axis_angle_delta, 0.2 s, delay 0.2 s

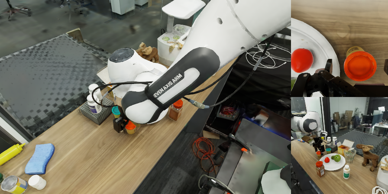R 569 165 47, -2 -1 -100, -2 100 -1, 82. Camera 285 415 644, 42 -51 -75, -77 -64 0

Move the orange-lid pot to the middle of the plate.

position: 0.1 0.2 -0.3; rotation: 0.39 -0.84 -0.38 1.3
